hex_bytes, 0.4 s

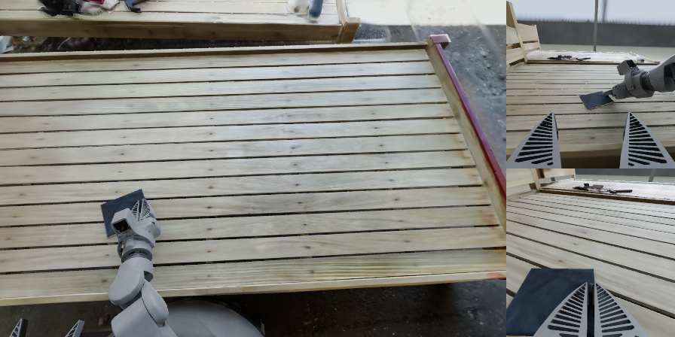R -359 769 169, -33 62 71, 91 0 42, 8. L -453 629 -139, 3 36 93, 100 -2 -2, 119. Camera 790, 1 93 36, 100 -1 0

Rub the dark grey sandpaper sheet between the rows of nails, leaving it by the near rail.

84A70885782C7F47EAFFF80080080080080080002A
